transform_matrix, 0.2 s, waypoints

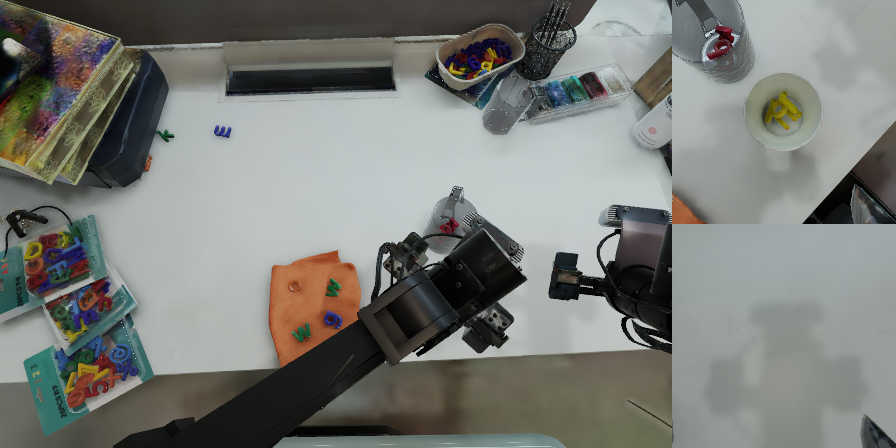R 298 -360 168, 49 -9 -87, -19 -98 0, 88. L 287 -153 185, 33 -38 -87, -75 -66 1, 87. Camera 158 11 755, 37 -3 -93, -6 -100 0
right matrix: 0.851 -0.194 0.488 0.298 -0.169 -0.981 -0.094 -0.360 0.497 -0.002 -0.868 0.168; gripper: 0.088
left matrix: 0.578 -0.747 0.328 0.287 -0.645 -0.664 -0.378 -0.153 0.500 0.007 -0.866 0.185; gripper: 0.087

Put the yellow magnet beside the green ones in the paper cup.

done
